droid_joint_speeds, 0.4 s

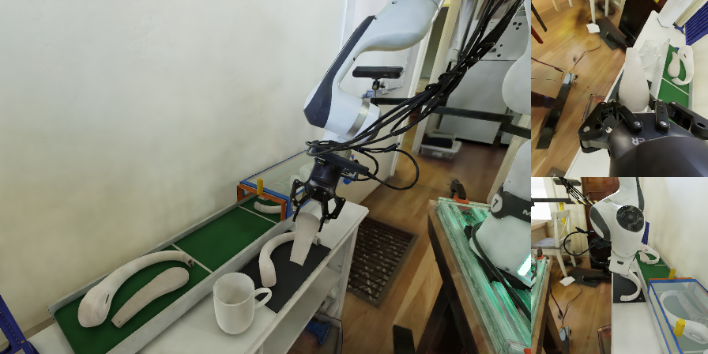R joints -64 34 48 -147 49 160 9, 418 19 130, 16 62 -77, 95 13 30, 63. Camera 318 571 514, 33 -85 -42, -93 -36 0

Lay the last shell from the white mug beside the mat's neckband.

[0.17, 0.44, -0.38, 0.29, -0.03, 0.02, 0.12, 0.73]
